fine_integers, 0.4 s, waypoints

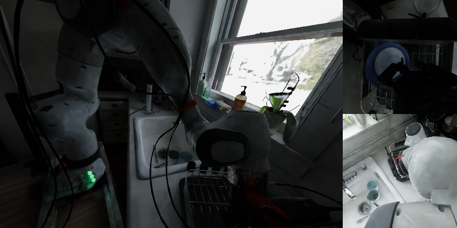R 312 -558 125, -12 -40 -91, -85 52 -11, 44. Camera 46 -508 528, 58 69 -43, 80 -59 12
31218,-55791,12452,13387,-24598,4279,4378

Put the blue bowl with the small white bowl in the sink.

31304,-55876,12568,13420,-24681,4248,361
